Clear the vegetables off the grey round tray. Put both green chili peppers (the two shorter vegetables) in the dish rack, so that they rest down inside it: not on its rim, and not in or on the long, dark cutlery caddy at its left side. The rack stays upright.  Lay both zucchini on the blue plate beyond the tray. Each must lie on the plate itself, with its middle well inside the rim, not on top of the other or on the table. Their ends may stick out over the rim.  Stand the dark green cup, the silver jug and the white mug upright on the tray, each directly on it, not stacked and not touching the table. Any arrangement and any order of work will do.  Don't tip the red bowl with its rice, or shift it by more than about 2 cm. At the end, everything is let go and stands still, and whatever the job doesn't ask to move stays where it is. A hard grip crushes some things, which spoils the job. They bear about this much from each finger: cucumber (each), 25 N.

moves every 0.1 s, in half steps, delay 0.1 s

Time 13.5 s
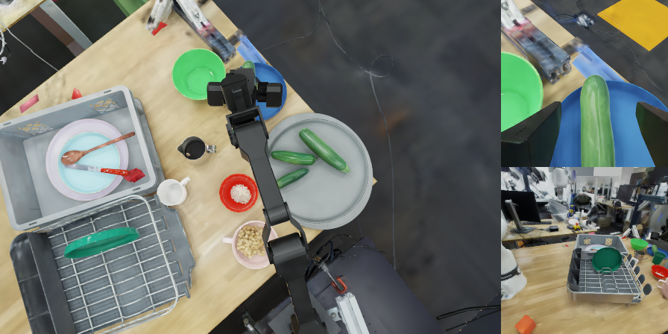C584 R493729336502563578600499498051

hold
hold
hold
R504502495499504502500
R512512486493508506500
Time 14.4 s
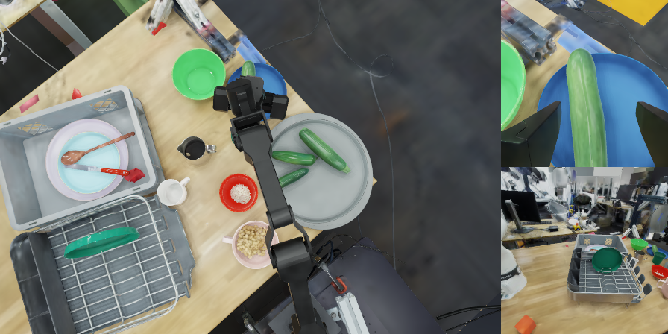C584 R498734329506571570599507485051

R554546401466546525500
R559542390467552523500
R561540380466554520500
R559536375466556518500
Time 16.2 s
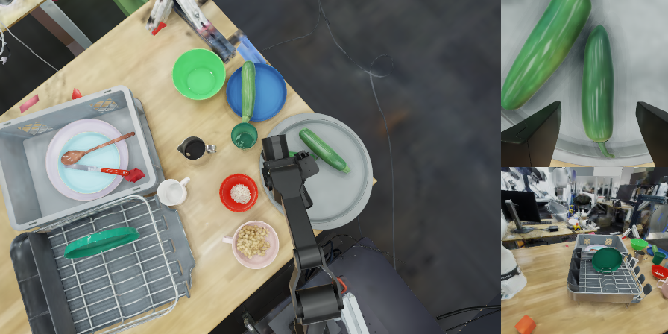C584 R524749272521597512545501411051

R504528502499498497500
R504526502
R502528501
R502528501
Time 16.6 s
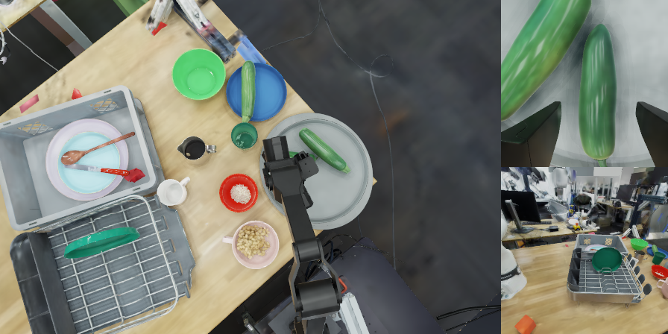C584 R525755272522597512546501411051

R502530501
R504528502
R504528502
R502518501500500500495
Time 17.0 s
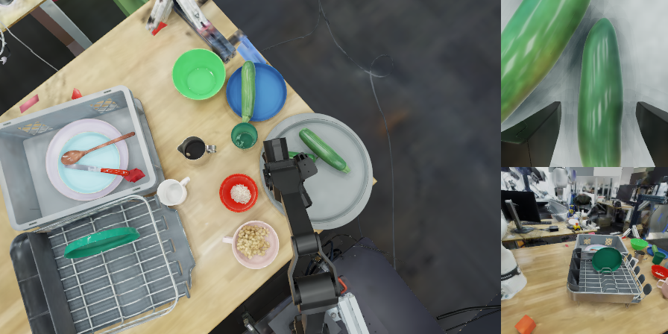C584 R526760272522597512546501411051

R502506501500500500495
R500500500500500500494
R500500500500500500494
R500500500500500500494
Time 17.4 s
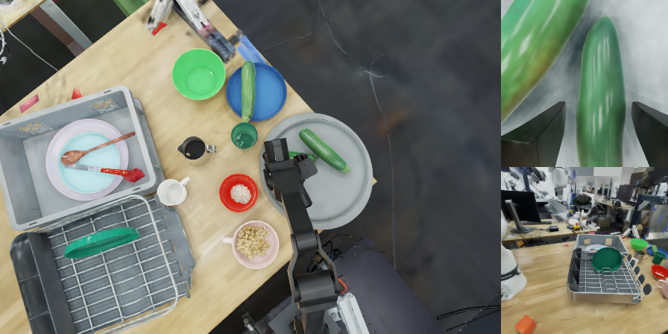C584 R526761272522597512546501411040

R500500500500500500494
R500500500500500500495
R500500500500500500494
R500500500500500500494
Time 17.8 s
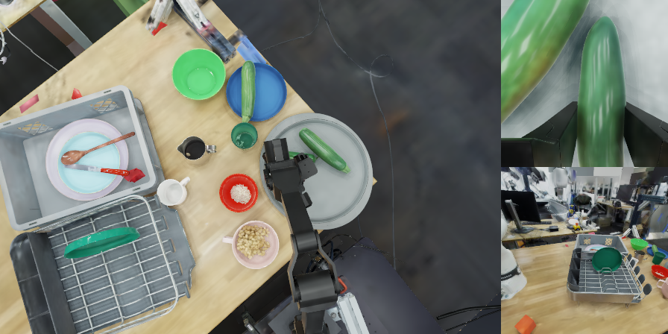C584 R526761272522597512546501411029

R500500500500500500494
R500500500500500500494
R500500500500500500494
R500500500500500500495
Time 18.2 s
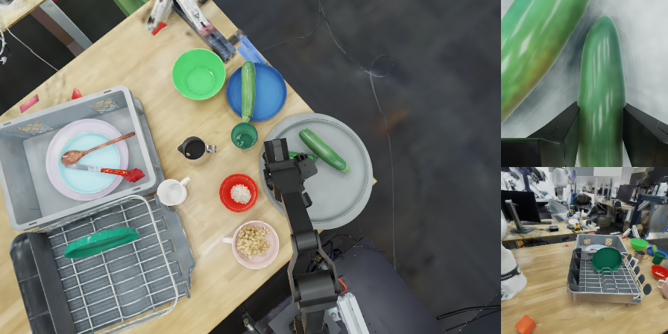C584 R526761272522597512546501411023

R500500500500500500494
R500500500500500500507
hold
R498484499
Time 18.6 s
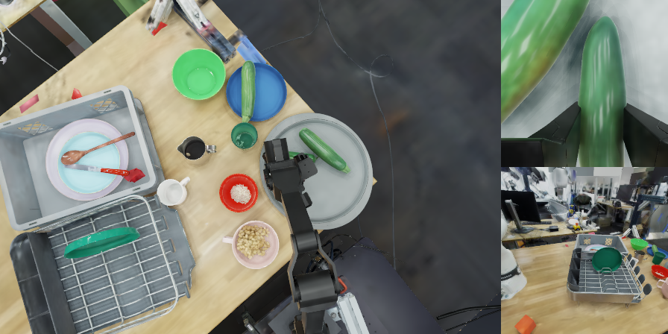C584 R526761272522597512546501411023

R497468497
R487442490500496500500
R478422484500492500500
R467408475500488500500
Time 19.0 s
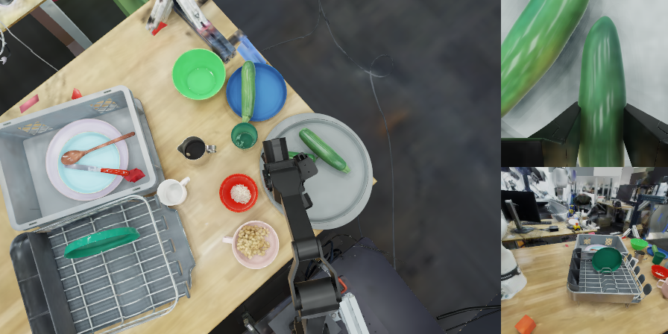C584 R523751270522597512548500412024

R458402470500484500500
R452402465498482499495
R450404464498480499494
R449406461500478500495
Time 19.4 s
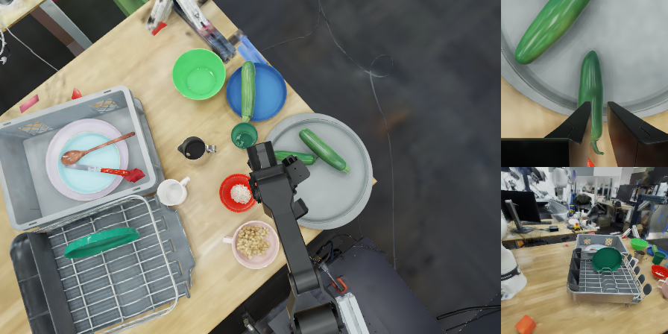C584 R516734265521597514557500418008

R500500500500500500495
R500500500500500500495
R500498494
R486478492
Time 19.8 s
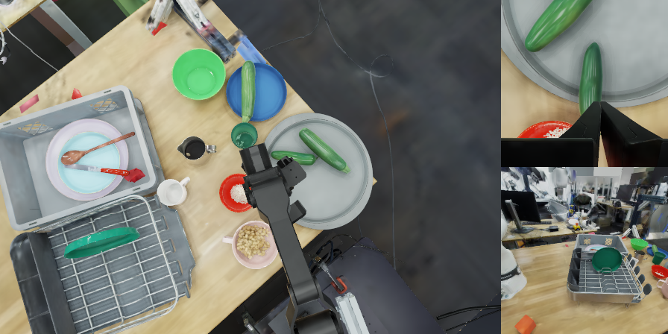C584 R513728263520597515560500420000

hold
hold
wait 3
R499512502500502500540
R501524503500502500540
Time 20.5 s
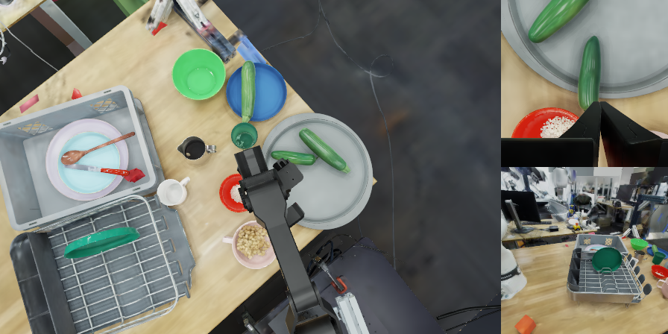C584 R512727262520597515561500421011

R501528503500502500540
R501528503500504500519
R501528503
R501530503
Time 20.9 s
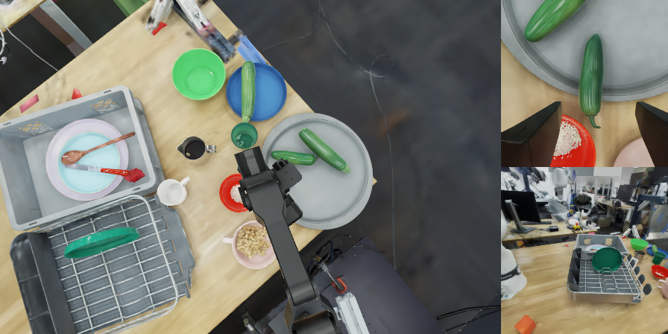C584 R512733263520597515560500420050

R501528503500502500500
R502528501500504500500
R504528502
R504530502500504500500
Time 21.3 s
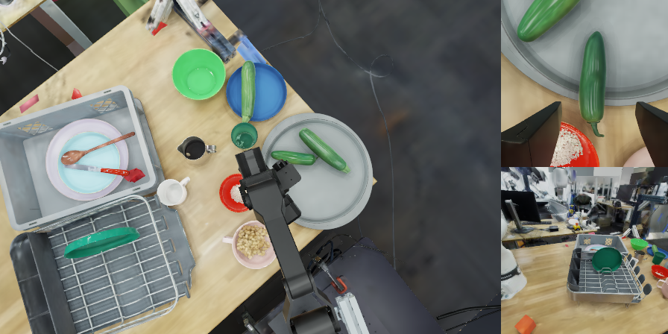C584 R512737263520597514559500419050

R503528503
R501528503502504501500
R501528503
R504528502500504500500
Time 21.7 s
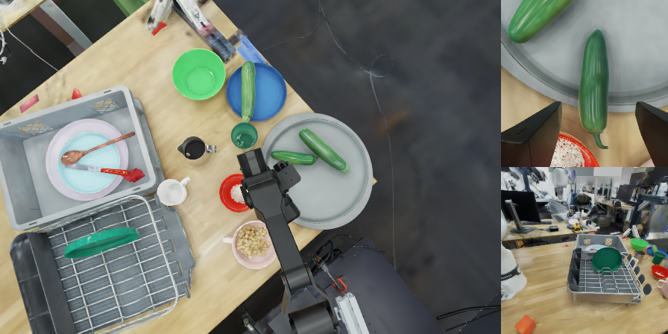C584 R513743264520597515557500418050

R504528502
R504530502
R502528501
R503528503
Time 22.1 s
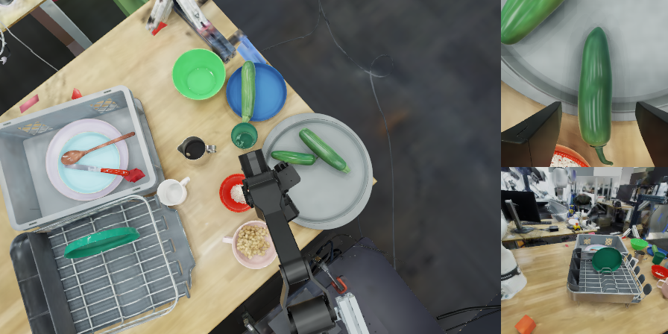C584 R513749264520597514556501417050

R504528502
R503528503
R504528502
R504530502
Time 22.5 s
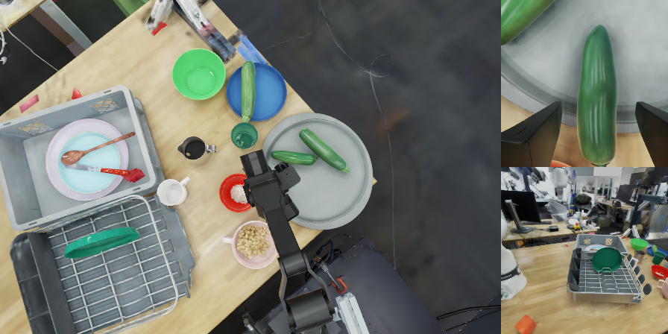C584 R514755265520597514556501417050

R502528501
R502528501
R500518500500500500495
R500506500500500500495
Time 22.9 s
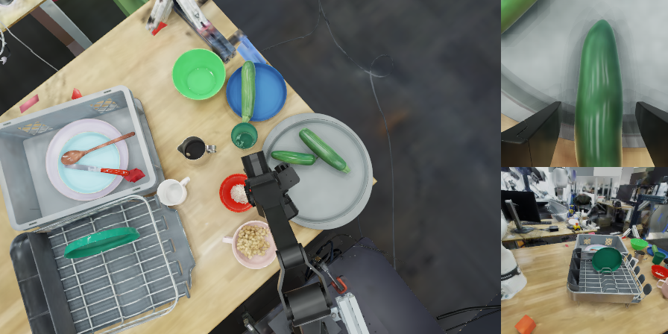C584 R514760265520597514556501417049

R500500500500500500494
R500500500500500500494
R500500500500500500494
R500500500500500500494
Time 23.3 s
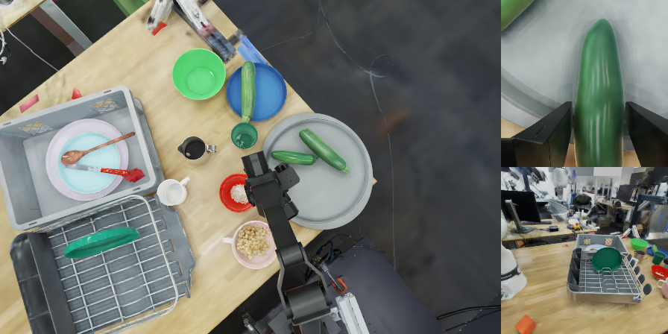C584 R514760265520597514555501417035

R500500500500500500494
R500500500500500500495
R500500500500500500494
R500500500500500500495
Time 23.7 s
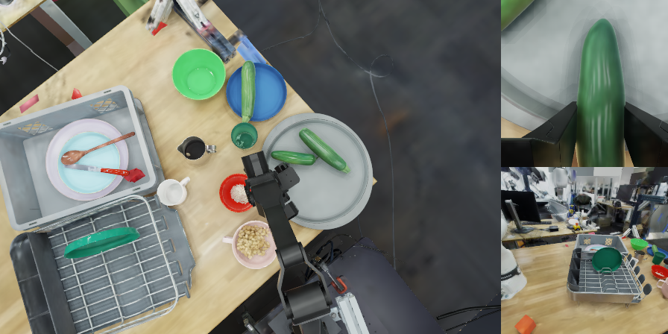C584 R514760265520597514555501417027

R500500500500500500494
R500500500500500500494
R500500500500500500495
R500500500500500500495
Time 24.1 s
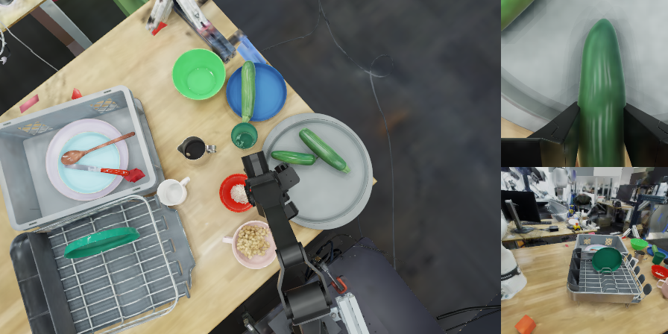C584 R514760265520597514555501417024

R500484500500500500507
R499468497
R489442491500496500500
R478424484500492500500
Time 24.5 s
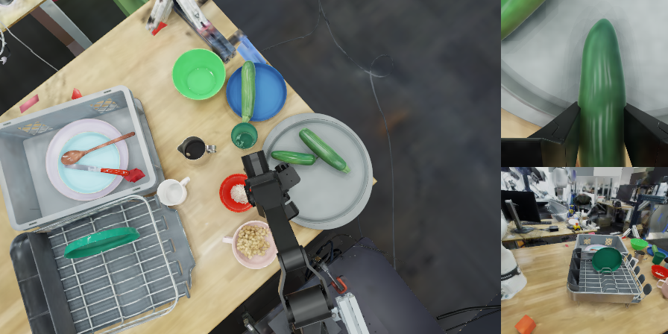C584 R514754264520597514556500417023

R468408478500488500500
R463402474500484500500
R457402469500482500500
R453402467501480498500
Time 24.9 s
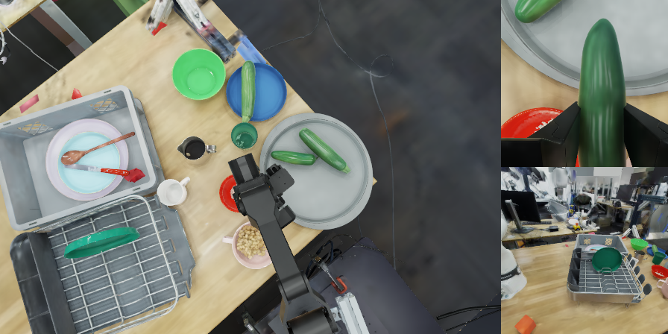C584 R506735260519597516564500424023

R452404465499478497500
R452404465498476499500
R449404466500474500500
R449406466498474499500
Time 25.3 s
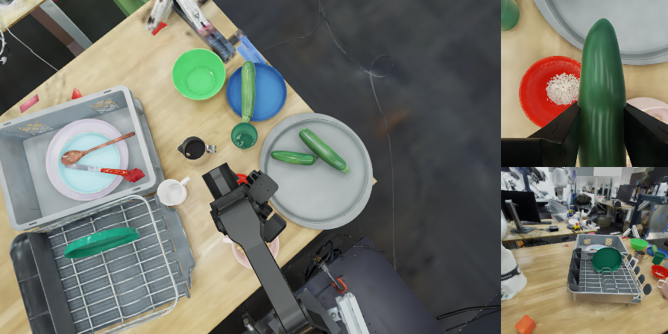C584 R497719254517597518574499433023

R446408462499472497500
R446408462499472497500
R468446478500482500500
R490482494500494500500
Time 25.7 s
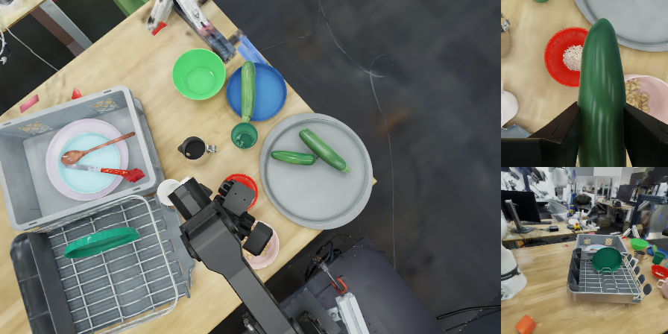C584 R486699246514597521586498449023

R502504501
hold
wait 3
R487502499502496501500
R448502496502484505500
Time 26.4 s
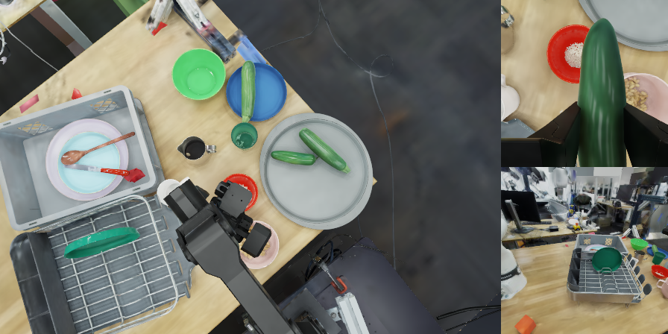C584 R486700247514597520586498449023

R394506484502466510500
R345510466502450516500
R311514439503440519500
R294516408502434520500
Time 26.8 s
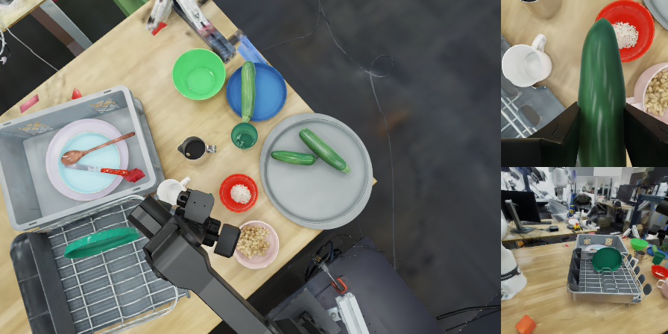C584 R458702240498597524597507478024

R292516376500430522500
R304518351500430522500
R329514338500436520500
R366514344499444517500
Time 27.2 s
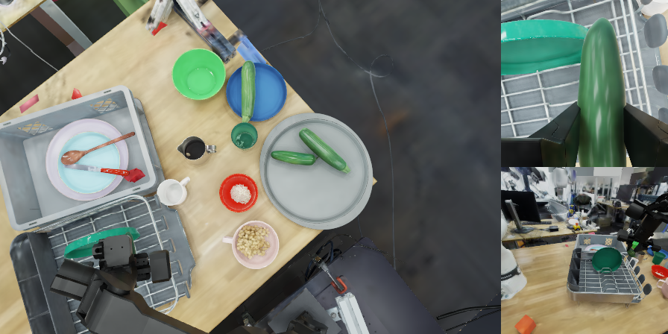C584 R419707212474595518595521525024

R406510372497458512500
R447506419499474508500
R479502467498490504500
R495502496
